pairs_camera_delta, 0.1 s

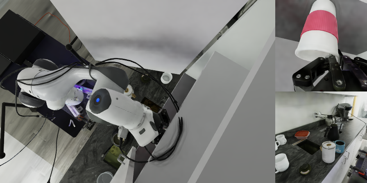R 124 151 656, 65 37 66, 28 -93 25, 12. Camera 1327, -1 -16 -99

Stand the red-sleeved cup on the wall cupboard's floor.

position x=+2 y=+1 z=+3 rotation rx=-0.4 ry=+0.2 rz=+0.1 grip=-11
